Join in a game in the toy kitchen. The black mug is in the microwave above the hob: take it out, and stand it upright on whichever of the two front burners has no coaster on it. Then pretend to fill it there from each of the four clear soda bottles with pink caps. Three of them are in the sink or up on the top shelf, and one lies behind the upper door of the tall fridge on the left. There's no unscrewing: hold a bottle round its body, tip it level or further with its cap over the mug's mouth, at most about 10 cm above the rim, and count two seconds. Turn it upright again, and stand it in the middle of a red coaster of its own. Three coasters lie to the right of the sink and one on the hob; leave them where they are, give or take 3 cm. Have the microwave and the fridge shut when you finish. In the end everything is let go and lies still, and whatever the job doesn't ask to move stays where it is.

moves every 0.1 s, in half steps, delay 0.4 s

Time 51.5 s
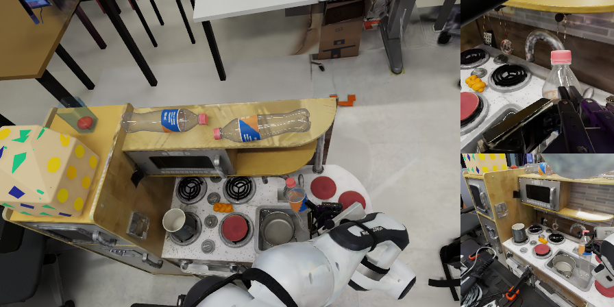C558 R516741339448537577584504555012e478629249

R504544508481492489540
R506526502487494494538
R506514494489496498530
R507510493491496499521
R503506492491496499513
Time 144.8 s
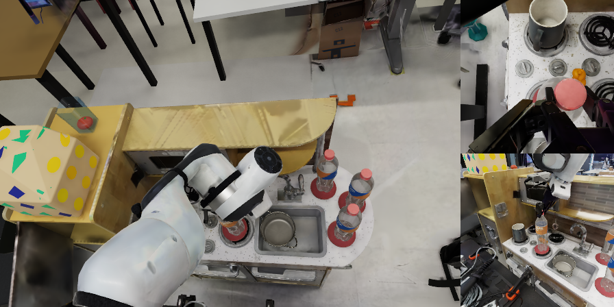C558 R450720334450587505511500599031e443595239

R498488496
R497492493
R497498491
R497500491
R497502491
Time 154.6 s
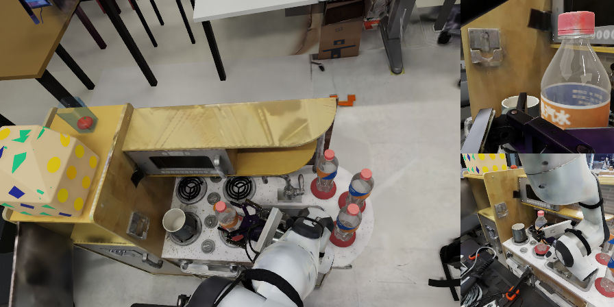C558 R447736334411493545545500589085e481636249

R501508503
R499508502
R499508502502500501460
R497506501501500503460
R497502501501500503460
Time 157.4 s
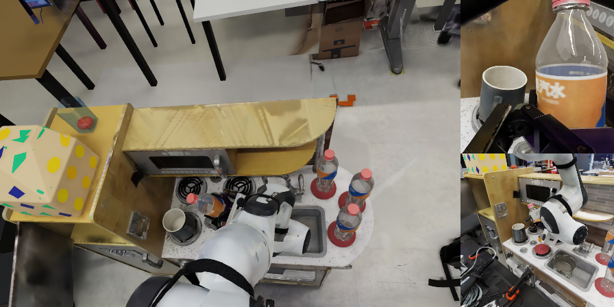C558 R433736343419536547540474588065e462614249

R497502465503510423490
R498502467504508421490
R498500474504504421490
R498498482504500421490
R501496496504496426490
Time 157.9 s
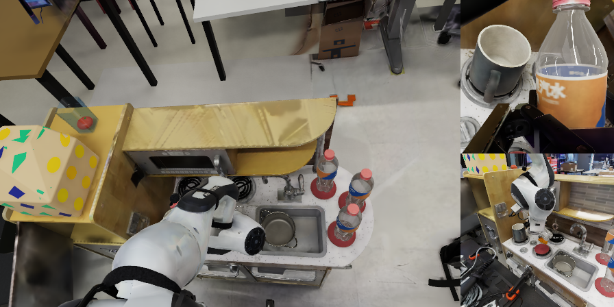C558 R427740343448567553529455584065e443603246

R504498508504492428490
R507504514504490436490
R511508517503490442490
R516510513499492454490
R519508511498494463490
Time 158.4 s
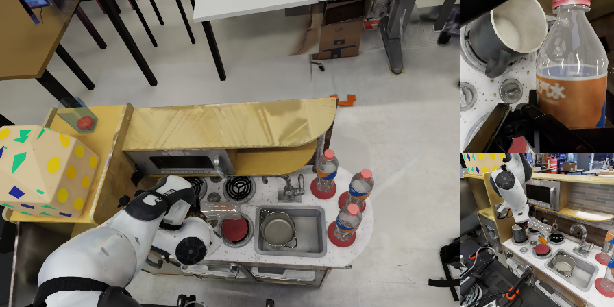C558 R422740341481580557506443582065e424602243

R526502508499498473490
R533496505498502482490
R532492502499504487490
R530488498499504490490
R527488496498504492490
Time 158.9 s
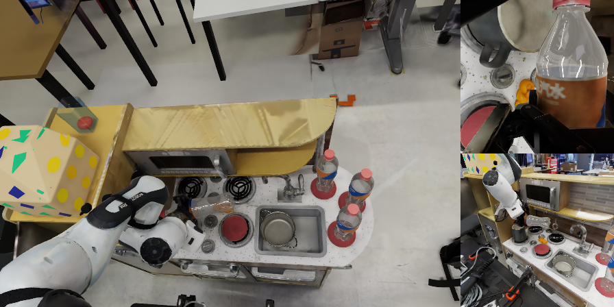C558 R419742343497581558487442580065e408608242

R523488494498504492490
R516490494497502493490
R508492496
R502494497
R499496497
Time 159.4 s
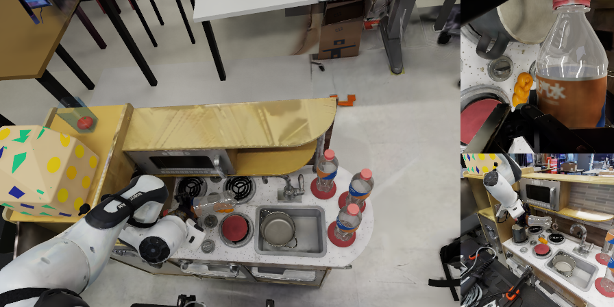C558 R422742344500581558485443581065e406610243

R499496497
R498496496
R497496498
R497496498
R497496498
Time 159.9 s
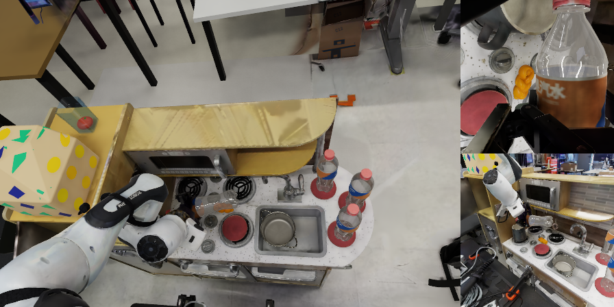C558 R424741344503582557485444581065e406610243

R497498498
R498498496
hold
hold
R501502496
R502502497
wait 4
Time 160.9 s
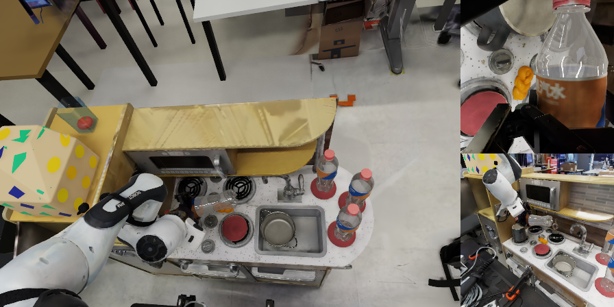C558 R423741343502582557485444581065e407610243

hold
hold
hold
hold
hold
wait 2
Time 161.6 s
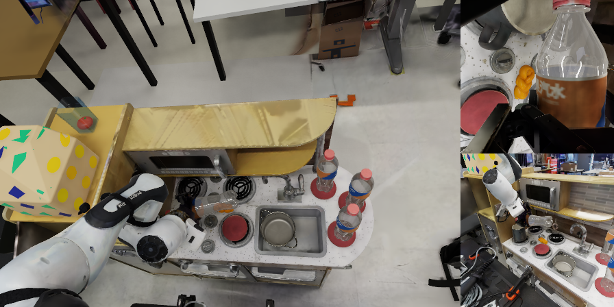C558 R424741343502582557485444581065e407609243

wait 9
R508496496505500511490
R517492489507502522490
R534484482511502541490
R550474476514504555490
R552466472512504568490
R550462468508506575490
R538464468503504579490
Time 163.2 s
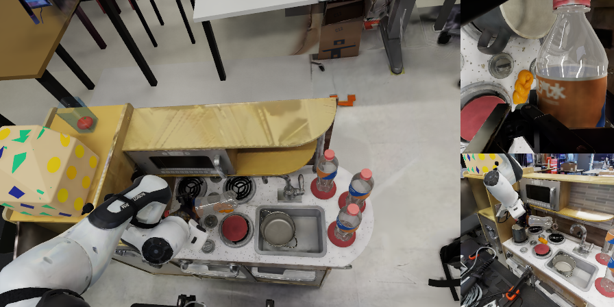C558 R424742343495580560488440579065e412607243

R527468470497502580490
R516478477491500578490
R509488482487498578490
R508496488482498577490
R511506495480496578490
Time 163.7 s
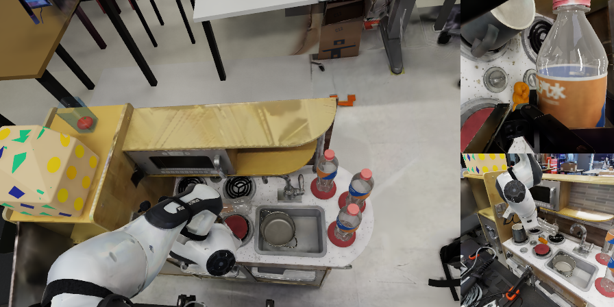C558 R434737340461566564516436575065e432599243

R517514499478496577490
R526518508478496577490
R533520512479496575490
R536518514481494576490
R539518514481494572490
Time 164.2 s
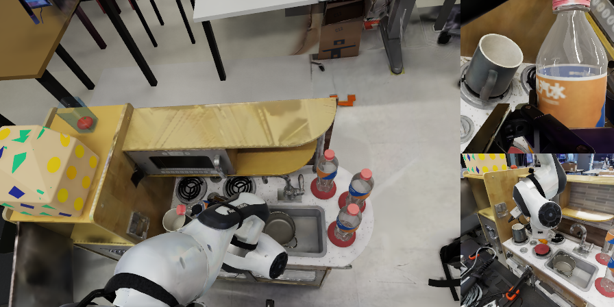C558 R436730336431542559540454579065e449602244

R539516514483494565490
R533520512485494555490
R526522512486494546490
R519540511487494537490
R515556510487494530490
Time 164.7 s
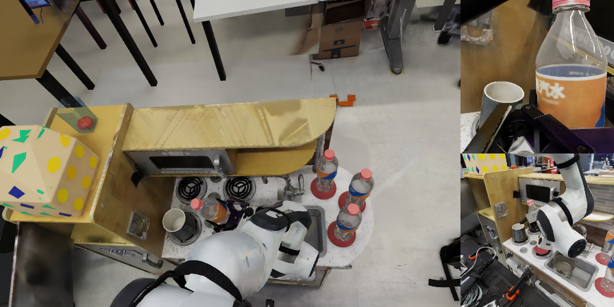C558 R442727336417510555552481583065e463615249

R511568509488494521490
R507576507490496515490
R504564508491496511490
R503550507493496507490
R503536507491496506490
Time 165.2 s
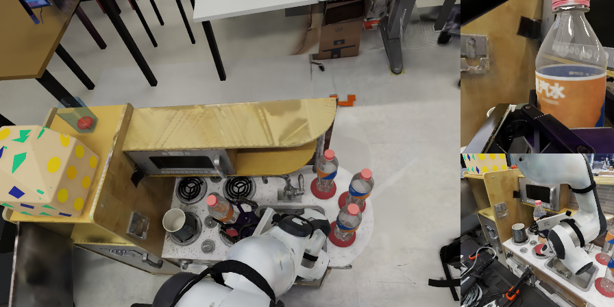C558 R446728336416493554554495584065e472626251

R503528507492496504490
R502526504492496504490
R502526504492496504490
R502526501492498504490
R501522498
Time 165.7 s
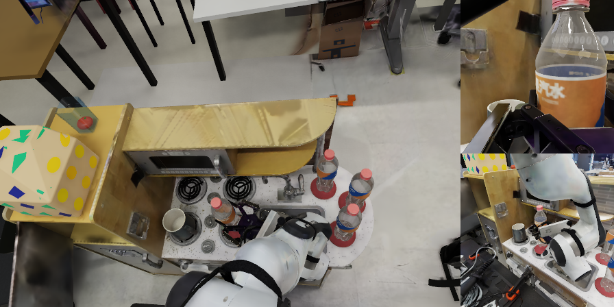C558 R446733336416491553554496584065e473633253

R501514498
R503504499
R502496501
R502494501
R502494501
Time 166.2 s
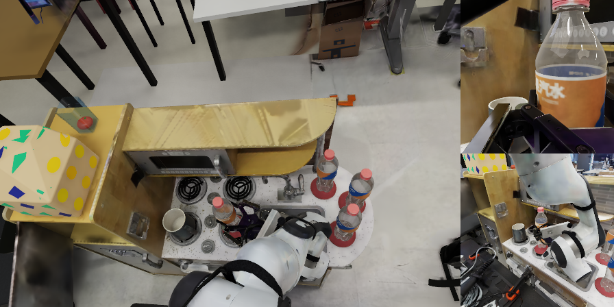C558 R446737337415491552553500585065e474636253

R501496498
R499496497
R499496497
R498496499
R498496499
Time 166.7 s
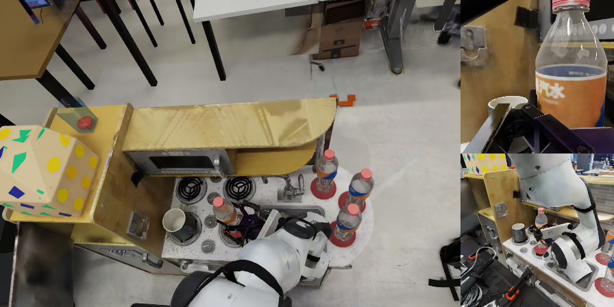C558 R447737337415491552553500585065e474637253

R499504497
R501512496
R502520494
R502526494
R501526496
R499524497
R499520497
R500516500
R499514502503500499520
R499514502503500499520
R501512503504500498520
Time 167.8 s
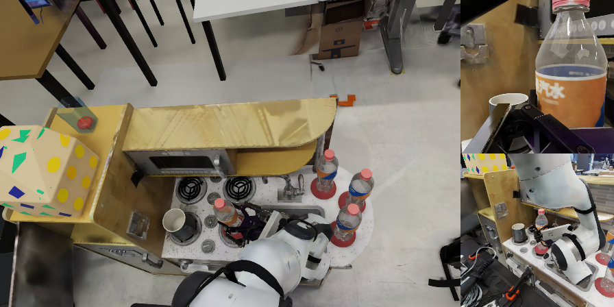C558 R447738336415492553553501585064e474638254

R501508503504500498514
R501504503503500499505
hold
hold
hold
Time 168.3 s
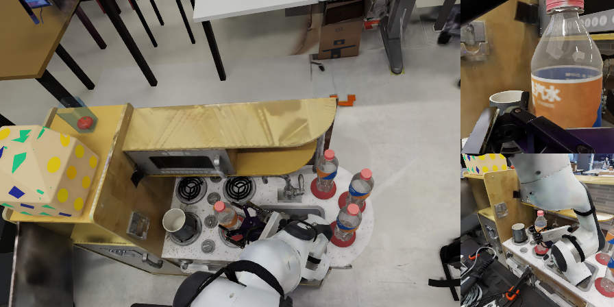C558 R447740336415492552553501585085e474639254

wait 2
R514498490
R527500482
R542502473
R552506465
R557506461
R558506459
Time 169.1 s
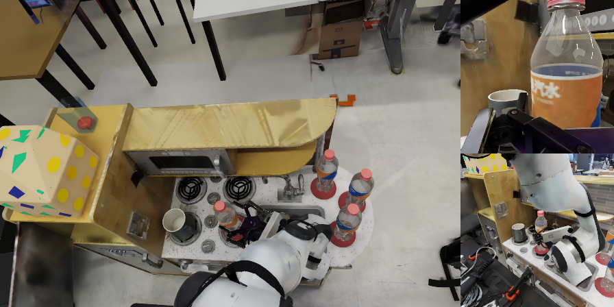C558 R448740336415491553553500585084e475640253

R564508454
R572510449
R568508452499496497500
R562506454
R530494455501490491460
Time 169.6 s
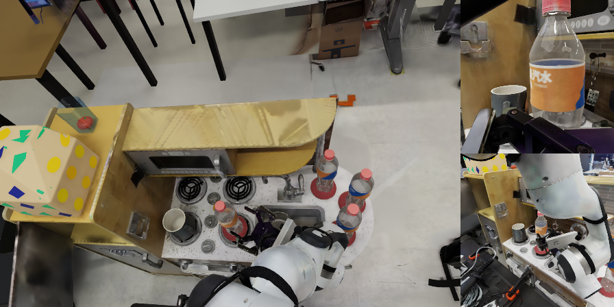C558 R459741330416491554554500584084e480641251

R503482456503484485460
R465464455505478474460
R439444455505472467460
R415424448506468458460
R399412442506468451460
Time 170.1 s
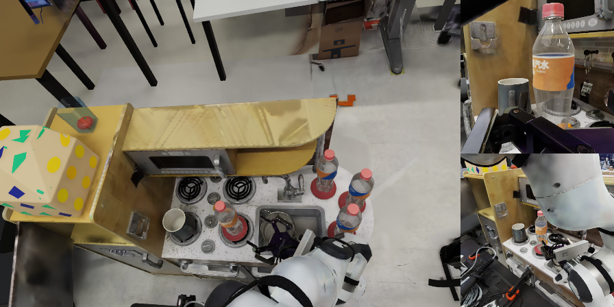C558 R469742321415492552552498586072e483640249

R392408438507468447460e396306476
R388406433507468447465e390302456
R381402426508468445474
R377402421508468445483
R363400416510466442492
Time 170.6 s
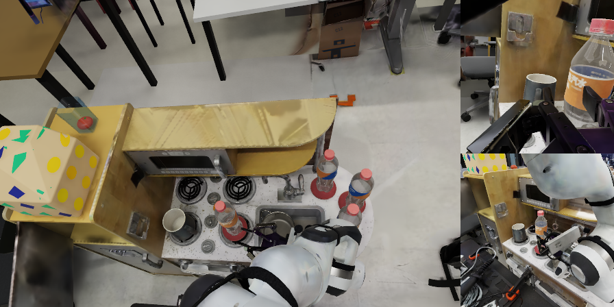C558 R457733314406508533531483594027e474626249

R352396416511464440500
R341396418514464440500
R338394419514464440500
R339396424513466441500
R341398428513466441500
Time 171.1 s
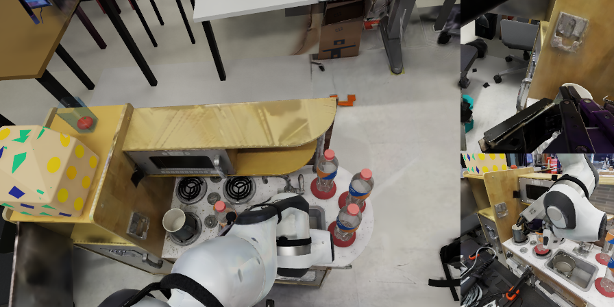C558 R435718305408537511500472596001e455598238

R349404435514470442500
R358410442514470442500
R372420451515474445500
R385430460515476448500
R394438468516480451500
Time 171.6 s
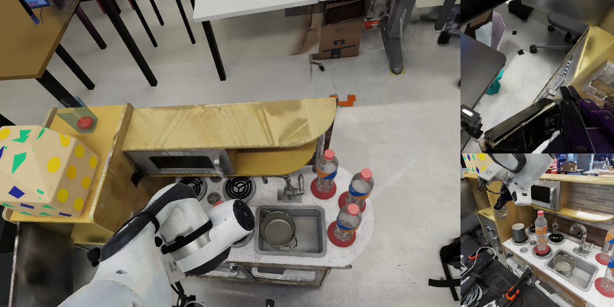C558 R403702296427568491463471588001e439577215

R400442477515480452500
R405446487514482457500
R408448494514484461500
R410454498514484464500
R412458499513484466500
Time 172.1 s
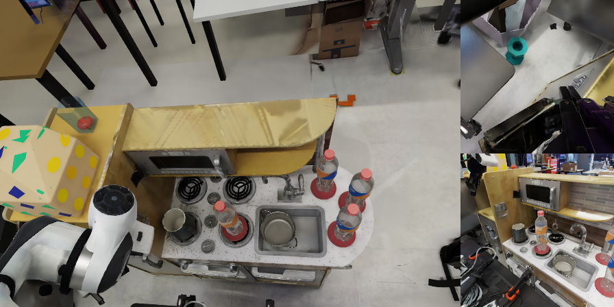C558 R378689288456589485437481575001e435572198

R410464498511484466500
R406468500511484466500
R398470502512482464500
R388468502512480464500
R374468502515476462500
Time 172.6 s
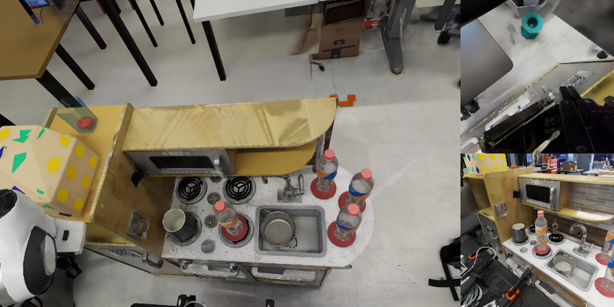C558 R361680286481598490423491564001e430572197

R364468503518474462500
R367476505518476466500
R373482507516478469500
R392496510512484474500
R408506511511488481500
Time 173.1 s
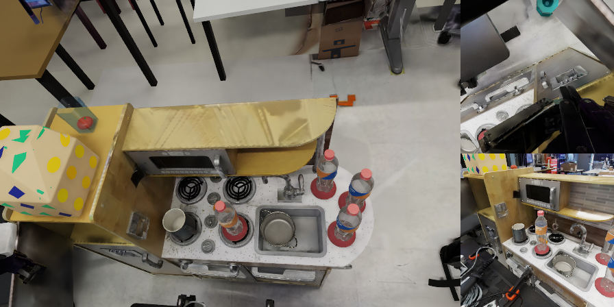C558 R342674285505600499413505549001e421575203

R421516510507492486500
R430522508505494489500
R435532505506496492500
R437538501504498493500
R443544498
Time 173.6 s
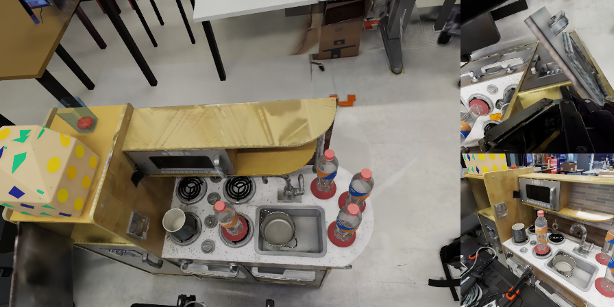C558 R324673285520597510409515538001e407583211

R448546499
R455542499
R460536499
R467520499
R474506499
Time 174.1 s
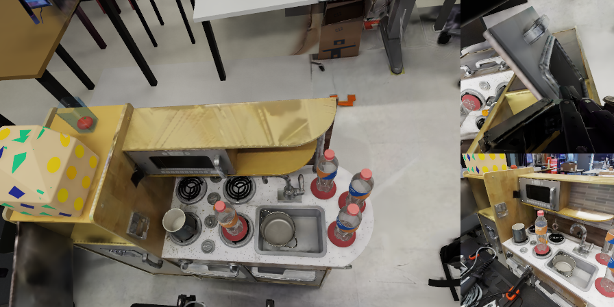C558 R315682286524596512409518536001e399590215

R479496498
R483490496
R486490496
R489494495
R493498496
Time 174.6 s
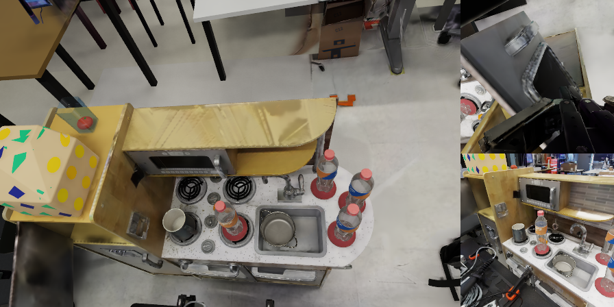C558 R312687286525596511409519536001e395594218

R498500499
hold
R505500503
R503500502
hold
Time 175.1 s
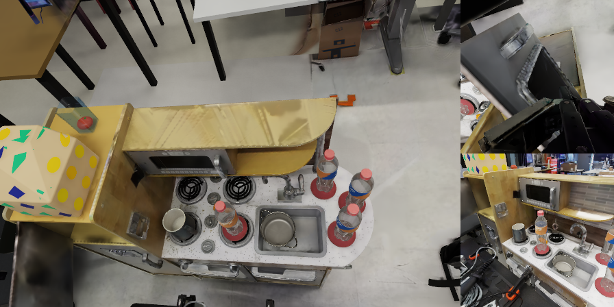C558 R309686285524596512409518537001e394594217

hold
hold
R519500503
R539502509
R562502512501500498500
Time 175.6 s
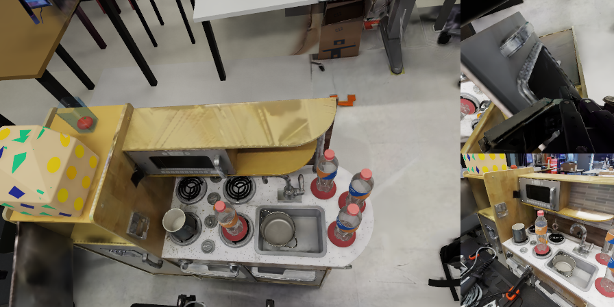C558 R310686286524596512409518537001e395594217

R579500512502498497500
R600496516510496485500
R615492519515496474500
R623492529519494464500
R629494538519496460500
R623496550522496459500
R615494562521498461500
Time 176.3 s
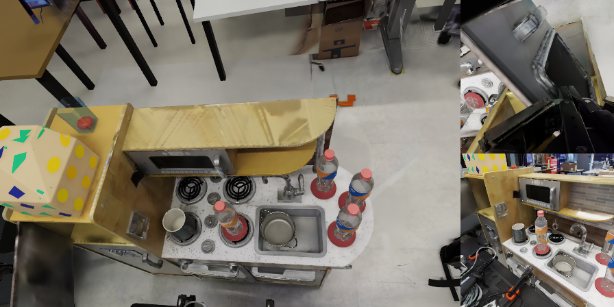C558 R321687291531594516411523539001e397592217

R597494567520498463500
R579496569518496466500
R554502563513496473500
R537504553510496478500
R522502546507498483500
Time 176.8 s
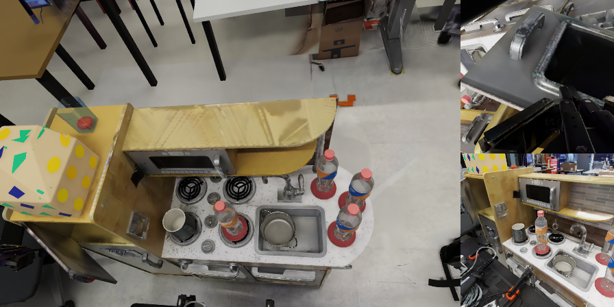C558 R341686302552580529417539541001e397591216

R514500540506498484500
R507500529504498491500
R503500517502498494500
R502500508
R501498506
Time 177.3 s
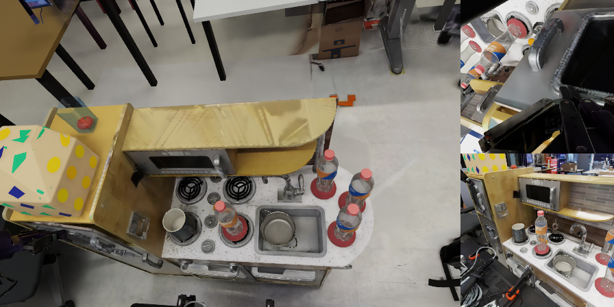C558 R349686312562570536423546544001e395594218

R501498506
R501500506
R501500506
R501500506
R501500506
R501500506
R501500506
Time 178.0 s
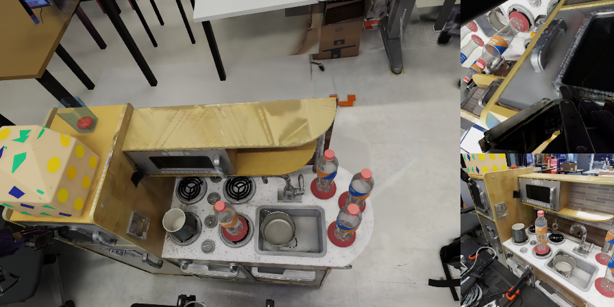C558 R349686313563568537424547544001e394595219

R498500484
R496498463
R489492447500498500540
R483486431498500499540
R473462432500500500540
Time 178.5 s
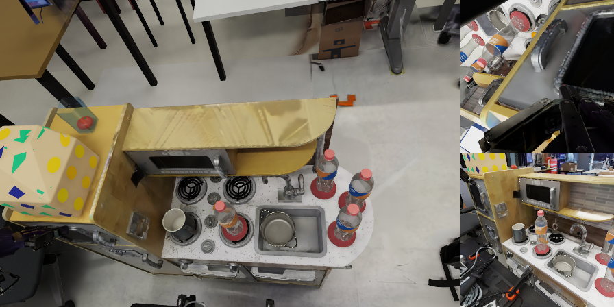C558 R349686313564568537424548544001e393596218

R463442437499502502540
R457428452499504504540
R452424463498504506540
R461438472497504505540
R469456475494504506538
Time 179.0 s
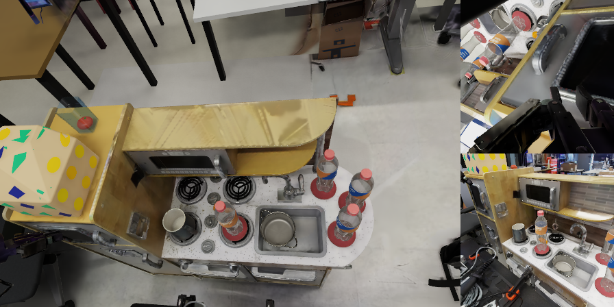C558 R345683308564566539424550542029e392595216

R479480477492504504530
R487500477491504503521
R491510477491502503513
R492514476491502503500
R492514476492502504500
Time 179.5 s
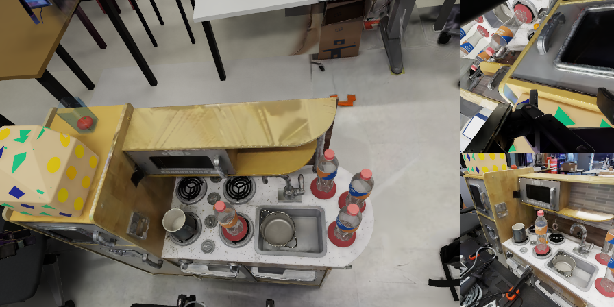C558 R338669306564565541424548544072e391595214

R492512476492504504500
R494508479493502503500
R497504486
R499502494
hold
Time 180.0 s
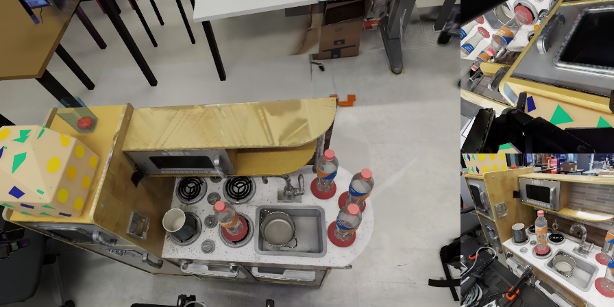C558 R338670305564566539424548543085e390595214

hold
hold
hold
hold
hold
